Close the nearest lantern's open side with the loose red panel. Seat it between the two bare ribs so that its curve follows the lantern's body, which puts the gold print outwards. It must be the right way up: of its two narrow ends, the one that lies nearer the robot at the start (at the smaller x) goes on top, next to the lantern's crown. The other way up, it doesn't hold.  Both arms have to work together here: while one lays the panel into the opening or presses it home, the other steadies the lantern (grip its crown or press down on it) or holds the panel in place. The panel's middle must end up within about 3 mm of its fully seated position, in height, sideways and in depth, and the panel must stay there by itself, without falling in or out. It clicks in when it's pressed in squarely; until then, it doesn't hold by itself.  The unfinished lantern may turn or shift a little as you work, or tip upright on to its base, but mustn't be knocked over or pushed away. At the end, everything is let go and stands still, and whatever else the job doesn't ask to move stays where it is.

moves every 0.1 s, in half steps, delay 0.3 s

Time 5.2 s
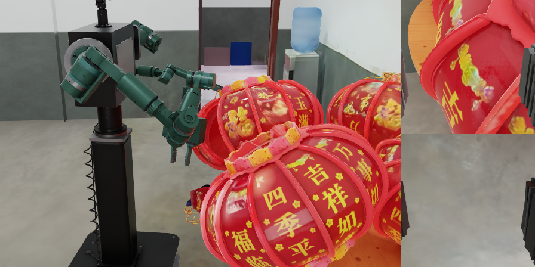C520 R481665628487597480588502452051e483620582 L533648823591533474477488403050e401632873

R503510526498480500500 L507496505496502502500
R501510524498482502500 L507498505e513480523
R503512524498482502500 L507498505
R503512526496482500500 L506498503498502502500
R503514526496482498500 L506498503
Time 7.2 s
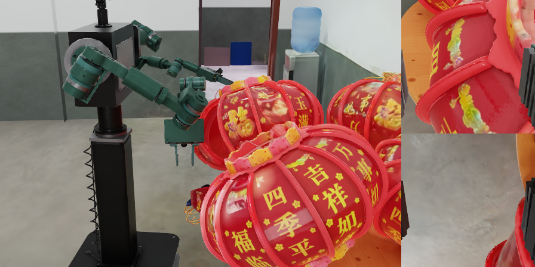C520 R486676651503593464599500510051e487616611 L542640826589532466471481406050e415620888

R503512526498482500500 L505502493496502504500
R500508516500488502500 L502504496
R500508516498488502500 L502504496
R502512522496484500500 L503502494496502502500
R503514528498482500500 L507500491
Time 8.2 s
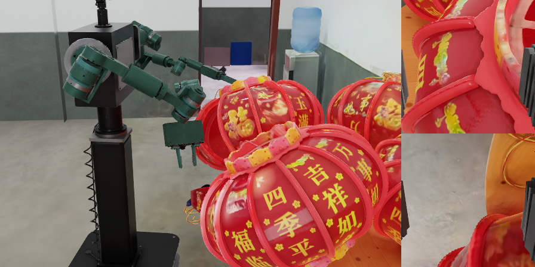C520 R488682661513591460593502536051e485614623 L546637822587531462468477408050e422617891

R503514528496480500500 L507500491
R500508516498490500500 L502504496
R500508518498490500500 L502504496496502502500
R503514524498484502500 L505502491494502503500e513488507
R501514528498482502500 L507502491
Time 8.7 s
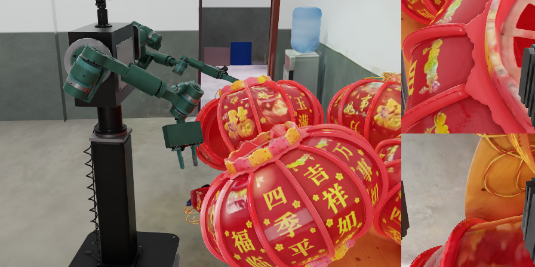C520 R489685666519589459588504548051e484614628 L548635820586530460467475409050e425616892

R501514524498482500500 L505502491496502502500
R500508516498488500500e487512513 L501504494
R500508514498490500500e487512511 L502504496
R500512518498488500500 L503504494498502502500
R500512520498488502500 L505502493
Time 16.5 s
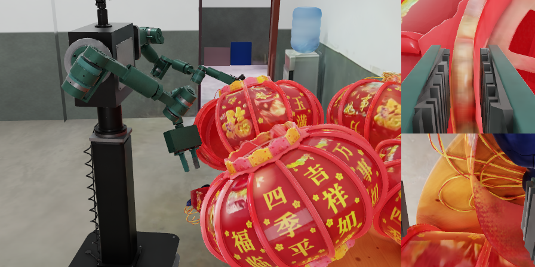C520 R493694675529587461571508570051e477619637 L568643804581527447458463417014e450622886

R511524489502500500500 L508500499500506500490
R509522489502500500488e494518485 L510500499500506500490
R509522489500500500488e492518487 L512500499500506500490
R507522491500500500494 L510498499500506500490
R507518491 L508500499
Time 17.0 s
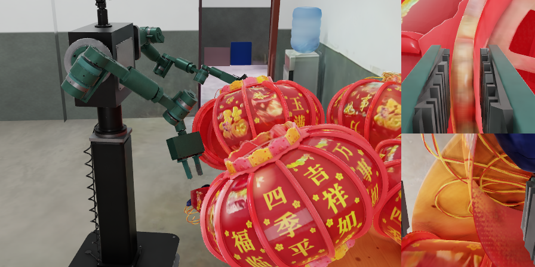C520 R496700672530587461571507570045e477621634 L570643803578527443454463419014e454619887

R507516491 L508498499500504500490
R507516491 L508500499500506500490
R505514493 L508500499
R506510495 L506500499500502500490
R504510496500500500488 L506500499500504500490
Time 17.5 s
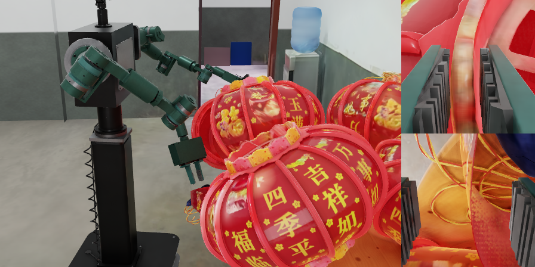C520 R498704670530588462571507570040e476624632 L572643803575527440450463421014e457616888

R504510496500500500488 L506500499
R504510496500500500495 L506500499500502500490
R504508496e493512493 L506500499500504500490
R502508496e493512495 L506498499
R500508496 L504500500
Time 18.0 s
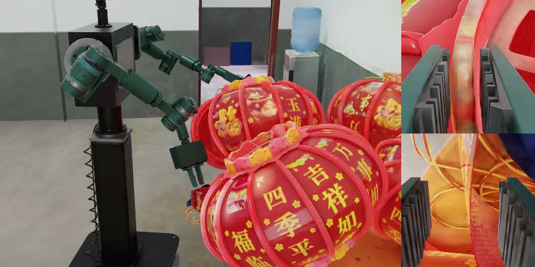C520 R499707669530588462571507570030e475625631 L574643802573526437448463423014e460614888

R502506498 L504500500500502502490
R502506498
R502506498 L502500502
R502504498 L502500500498502500490
R502504498 L504500500
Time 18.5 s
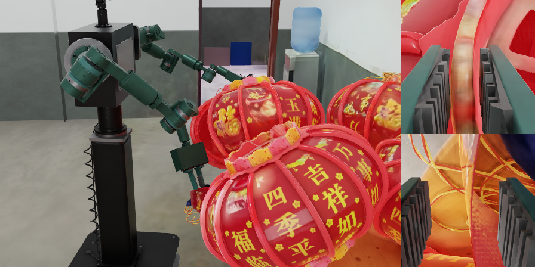C520 R499709668530588462571507570030e475627630 L575643802572527436446463424014e461612888

R502504498
R502504498 L502500500
R502506498 L502500500500502500490
R502504498 L504500500
R502504498
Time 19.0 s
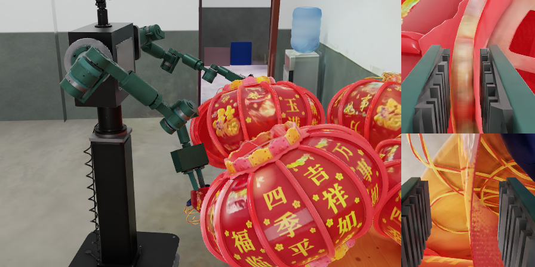C520 R500710668529588462571507570030e474627630 L576643802571527435445463425014e462612888

R502504498e493510495 L502500502
R502504498e493512495 L502500502500502500490
R500506498 L504500500
hold
R500500500502500500470
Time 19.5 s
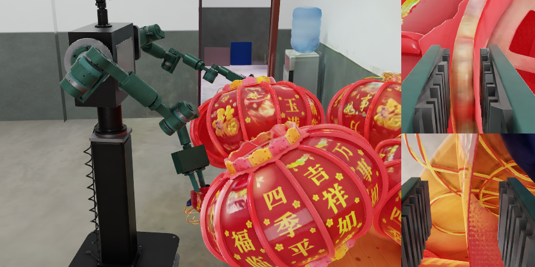C520 R501711667530588462571507571030e474628629 L576643802570526434444463426014e463612888

R500500500500500500470
R500502500500502500480
R500500500500500500491
hold
hold
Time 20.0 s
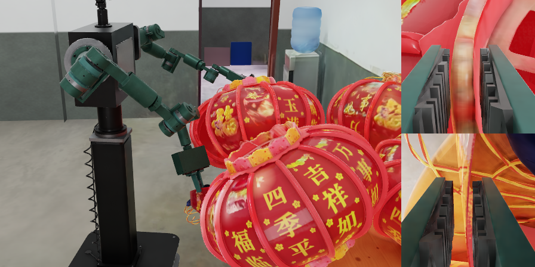C520 R501712666529587461571507570003e474629629 L577643802570526434444463426014e464611888

hold
hold
hold
hold
hold
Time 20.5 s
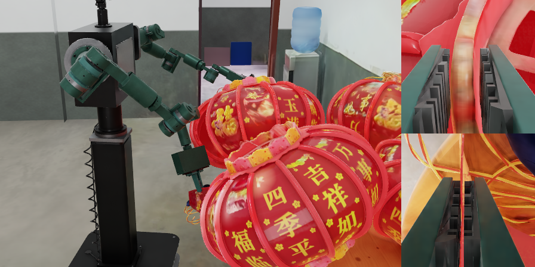C520 R501712666529587461571507570003e474629628 L577643802570526434444463426014e464611888

R485476494502502500498
R472452487502504502498
R468446481505506506498
R468444481507510507498
R468446481509514511498
R466444486512516515498
R469446491514520517498
R472446497514524517498
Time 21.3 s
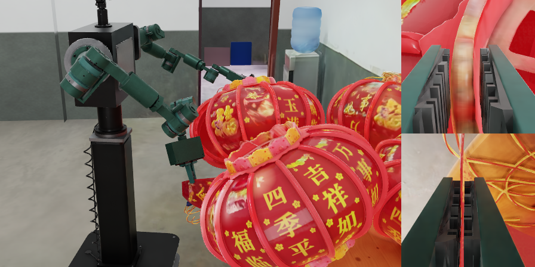C520 R493700664523591465575507566003e477628622 L577643802570526434444463426014e464611888

R477448509512526519498
R480448522514526519498
R486450534512526519498
R488450540510526519498
R489450545510526519498
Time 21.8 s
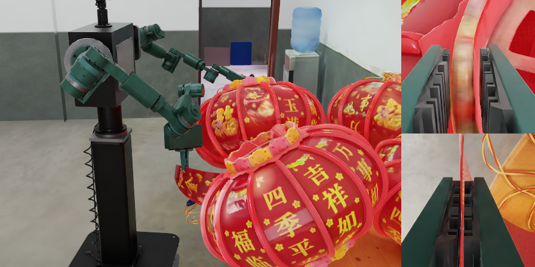C520 R484684665499597475587513548003e480625618 L577643802570526434444463426014e464611888

R491452547510526519498
R491452547510526521498
R491450549510526521498
R491452549510526519498
R491450549512526519498
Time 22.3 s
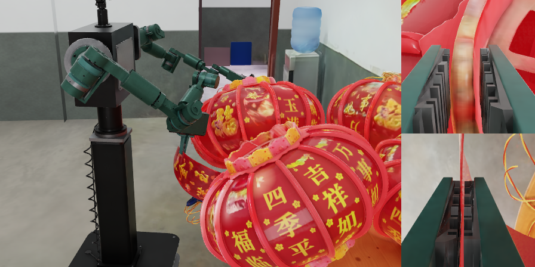C520 R482672675479597486592525529003e481622623 L577643802570526434444463426014e464611888

R491450549510526519498
R491452547510526519498
R491450547510526519498
R491450549510526519498
R491450549512524517498
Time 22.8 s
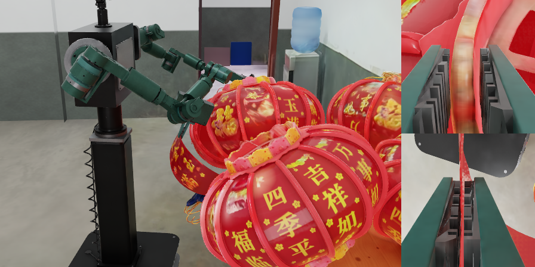C520 R479658689458591505591542507003e481618631 L577643802570526434444463426014e464611888

R491448549514522517498
R493446549517520512498
R495442549521518510498
R497438549525516505498
R498436551526514501498
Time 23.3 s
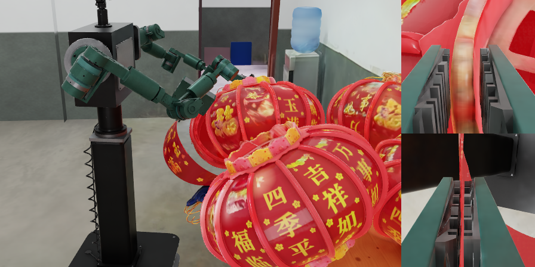C520 R477645700448582523584554494003e480617635 L577643802570526434444463426014e464611888

R499436548530512497498e503502494
R499432548531510493498e505502487
R499462526518504496498
R501492506
hold
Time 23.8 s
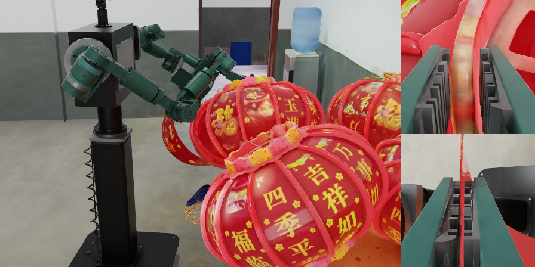C520 R476627715453571552583556498003e479618637 L577643802570526434444463426014e464611888

hold
hold
hold
hold
R509502507502498498498
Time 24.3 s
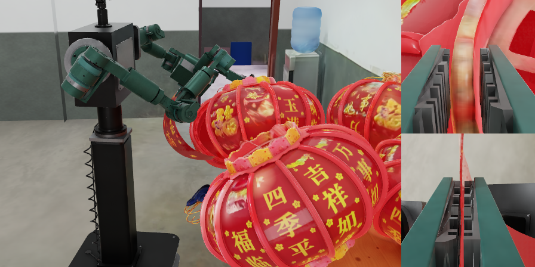C520 R477625717453570554583556499003e479617636 L577643802570526434444463426014e464611888

R519504512504496498498
R524504515504494498498
R522502516504494496498
R513500511e515484486
R513502509504498498498e516484484
R517504510504496498498
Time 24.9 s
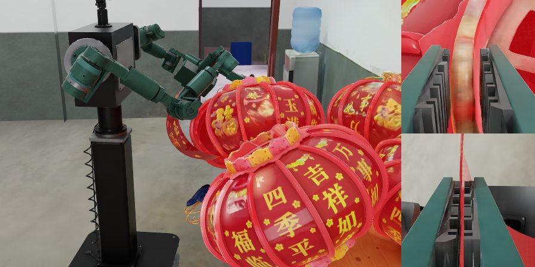C520 R480626719452569554584555503003e480615636 L577643802570526434444463426014e464611888

R517504510504496498498
R515502508504496498498
R513502509
R511500509502496500498
R509500507e511482493
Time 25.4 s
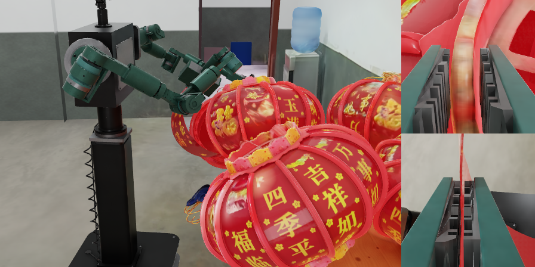C520 R484627721452569555585552508003e483611635 L577643802570526434444463426014e464611888

R509500505502498498498e511484489
R509500505
R509502505502498500498
R507502505
R507502505502498498498
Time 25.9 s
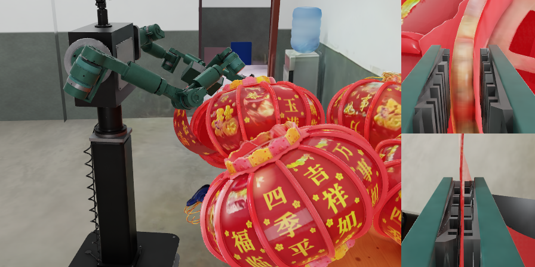C520 R487627724451568555585551512003e484607635 L577643802570526434444463426014e464611888

R507500505
R506500503
R504500504e507486493
R504502504502498500498e509486491
R504500504
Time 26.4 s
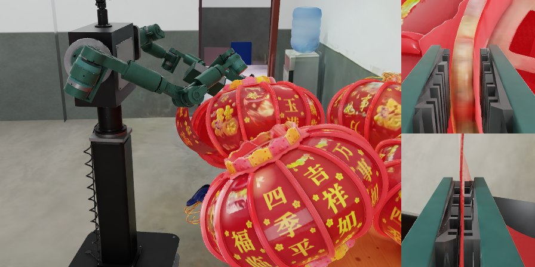C520 R489628725451568555585550514003e485605636 L577643802570526434444463426014e464611888

R504500502
R504500502
R504500502500498498498
R504500504
R504500504
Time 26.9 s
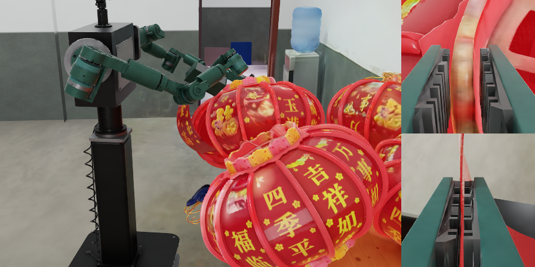C520 R490628725451568555585550515003e486603635 L577643802570526434444463426014e464611888

R504500502502500500498
R502502502
R504502504e505488493
R504500504500498500498e507484493
hold
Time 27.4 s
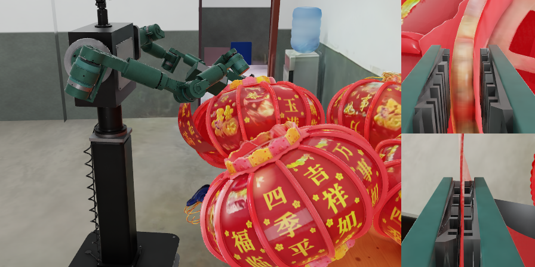C520 R491628726451568555586549516003e486601636 L577643802570526434444463426014e464611888

hold
hold
hold
hold
R511502505
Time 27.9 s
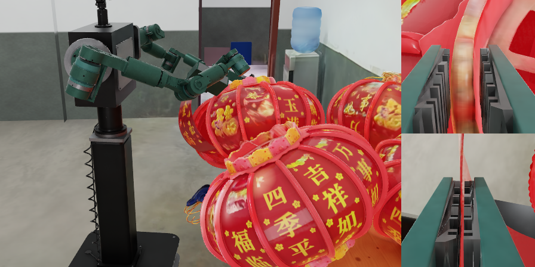C520 R492628727450568555585549517003e487599636 L577643802570526434444463426014e464611888

R521506510
R515502508
R513500509502500498498
R517502510
R515502506
R513502507500502498498
R517504508502502496498
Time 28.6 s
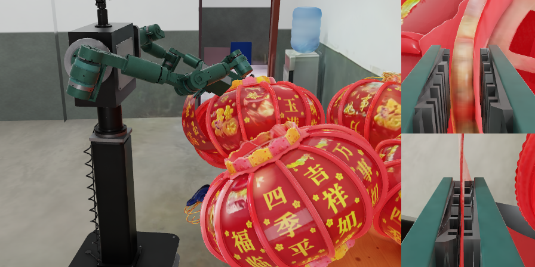C520 R496630729451567555586549517003e487595638 L577643802570526434444463426014e464611888

R515504508
R511498509505502487498
R509492511506502479498
R507494509508500477498e507522473
R507494509508502477498
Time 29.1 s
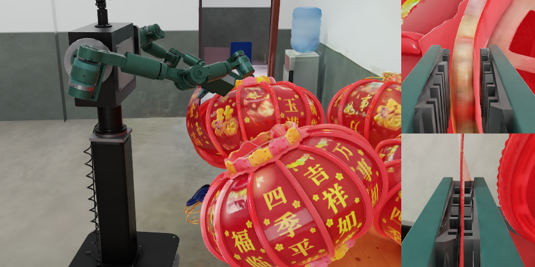C520 R500629731456569557589543517003e487592639 L577643802570526434444463426014e464611888

R505498508504500485498
R507500507501500492498
R507498507501500492498
R505500506501500492498
R504500504
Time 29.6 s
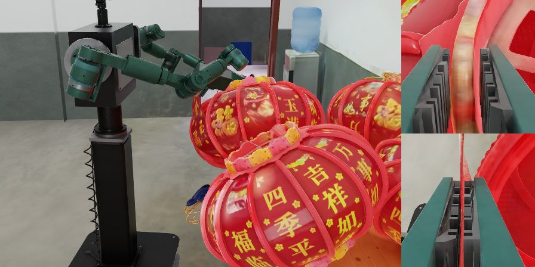C520 R502629733467572560594529517003e488597635 L577643802570526434444463426014e464611888

R504500502
R504498504
R504500504
R504500504
R504500504e504486496
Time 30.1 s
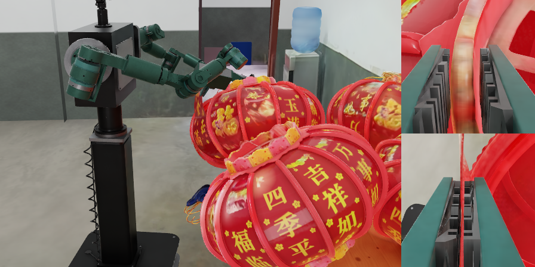C520 R503629734470573561595526516003e488596635 L577643802570526434444463426014e464611888

R504500504e506486495
R506498503
R506498503
R504500504
R504500504
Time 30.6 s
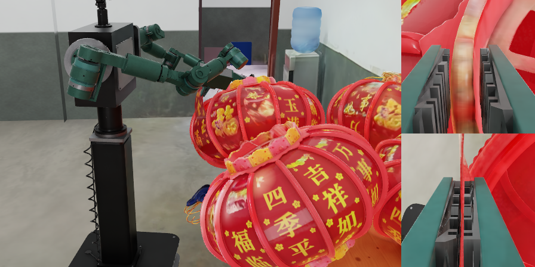C520 R503629735470574560595526516003e489594635 L577643802570526434444463426014e464611888

R504500504500500498498
R506500503
R504500504
hold
hold
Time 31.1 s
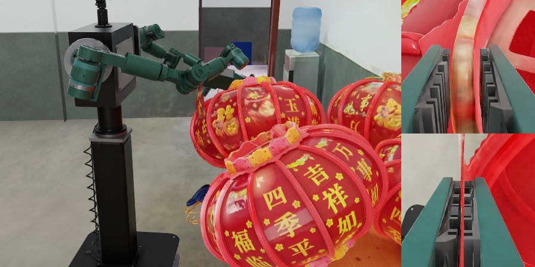C520 R505629735470574560595527515003e489593636 L577643802570526434444463426014e464611888

hold
hold
R498498498 L500500500500500500522
R493498495 L500500500500500500522
R496500496 L492492505496500504521
L485484512498500502510
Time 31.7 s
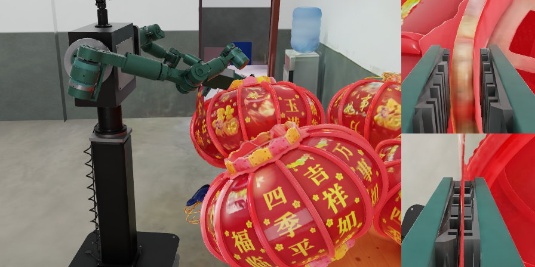C520 R504629736470574561595526516003e489593636 L577643802570526434443465426018e463611888

L485482514
L483482514
L483482514
L485482514
L491490509
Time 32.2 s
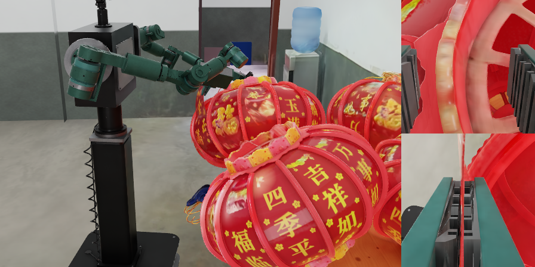C520 R504628736471574561596525516003e489593635 L574639804570526433443464426039e461608890

L487494506498498500500
L478492504
Re505490493 L474492505498498502500
Re505490493 L475490507
L475490507498498502500
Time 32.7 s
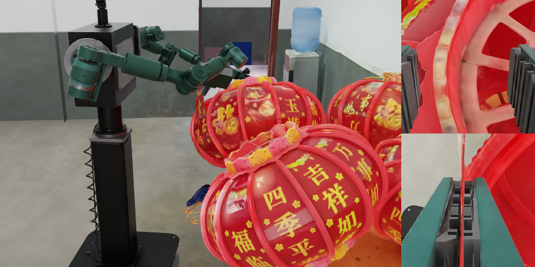C520 R504628736471574561596525516003e489593635 L569636807570526434443464426039e457605893

L479494506
L478498502
L474500499498498500500
L472500497
L472502497496498502500
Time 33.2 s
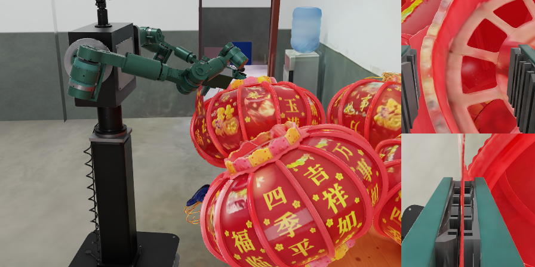C520 R504628735470574561595525516003e489593635 L564634808571526434444463426039e451603895

L472500497
L472500497498498500500
L476500499
L478502498498498502460
L473502497498498502460
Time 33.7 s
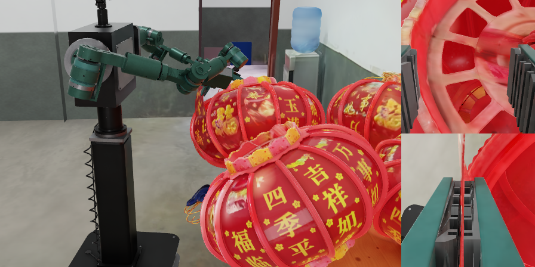C520 R504628735470574561595525516003e489592635 L556633807572524435445462425039e443606896

L473502495498498500470
Re504490496 L473504495498498500481
Re504490496 L471504495496498502493
L473502495496496502500
L473502495
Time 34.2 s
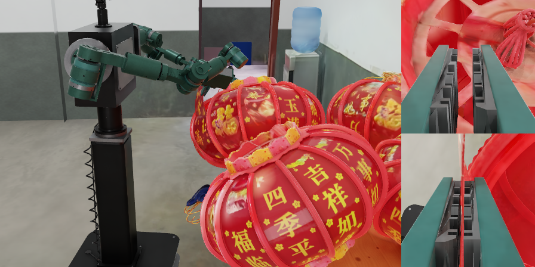C520 R504628735470574561595525516003e489592634 L550633806573524435446462425004e437608895

L479502496
L481502496
L475502495498498498500
L473504493
L473504493496498500500
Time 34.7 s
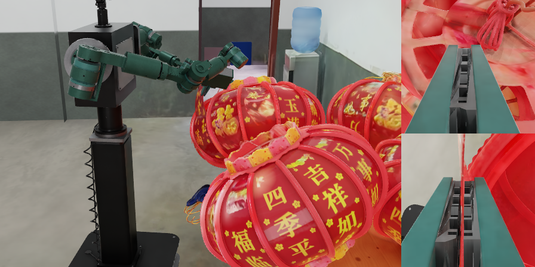C520 R504628735470574561595525516003e490591634 L543634804573523436448460425000e429612894

L473502495
L473502495496498500500
L473504493
L479504494
L479502494498496500500
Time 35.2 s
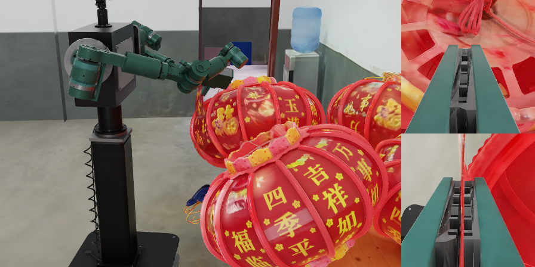C520 R504628735470574561595525516003e490591634 L535634802575521437448459425000e422615891

L475502493496496498500
L473504491
Re504490496 L475504493496498500500
Re504490496 L475502493
L473502491496498498500
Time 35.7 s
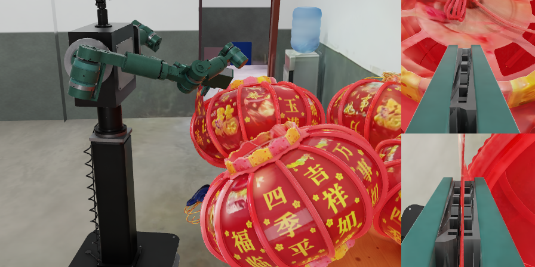C520 R504628735470574561595525516003e490591634 L529635800576519438449458425000e413619887

L473504491
L481504494496498500500
L481502492496498498500
L475502491496498498500
L475504491496498498500
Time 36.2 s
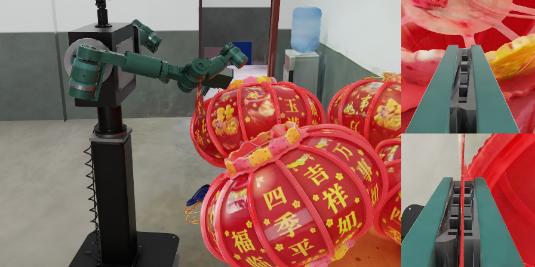C520 R504628735470574561595525516003e490590633 L523636798577517439450457425000e404622882

L475504489496498498500
L475502489494498499500
L475504489494498499500
L475504491496498498500
L479502492
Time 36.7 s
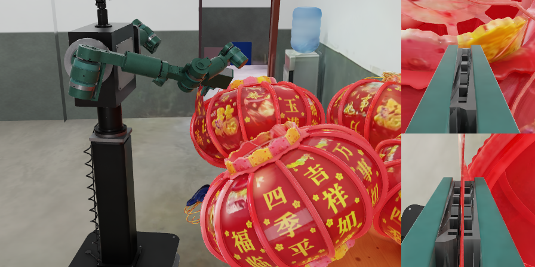C520 R504628735470574561595525516003e490590633 L517637796578513439450456426000e396624877

L481504490496498498500
L479504488496496498500e461510458
L476504487496498498500
L474504487496498496500
L477504489494498499500
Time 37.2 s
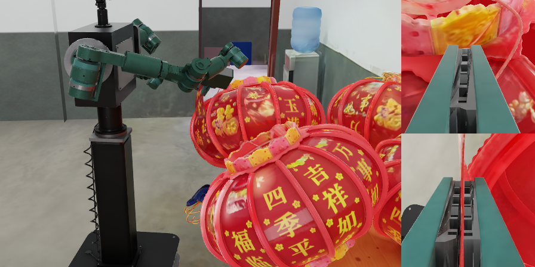C520 R504628735470574561595525516003e490590633 L511637793580509440450455426000e387626869

L477504489496498498500
Re504490496 L476504487496498498500
Re504490496 L483502492
L485504490498498500500
L480506484496496500500e471498459
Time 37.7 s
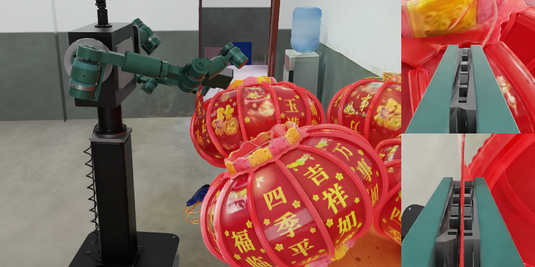C520 R504628735470574561595525516003e490590633 L504638789581505441450454427000e377626858

L478504482
L480504484
L480504484496498500500
L478506482e471492453
L478506484496498500500
